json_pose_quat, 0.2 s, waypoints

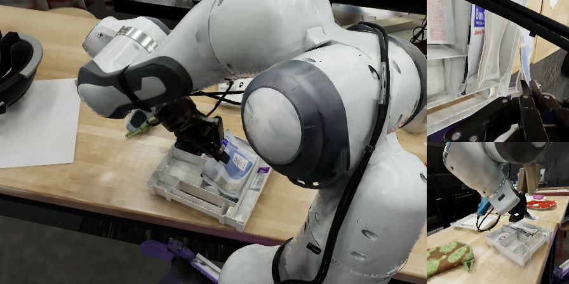R 222 283 122, 12 -73 -67, 27 -63 73, 5. Camera -210 -2 867, 49 35 -80, 58 -82 0
{"arm": {"position": [0.222, 0.283, 0.122], "rotation": [0.406, 0.901, 0.151, -0.003], "gripper": 0.005}}

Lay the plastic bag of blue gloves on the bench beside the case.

{"arm": {"position": [0.223, 0.273, 0.125], "rotation": [0.422, 0.893, 0.155, -0.002], "gripper": 0.000}}
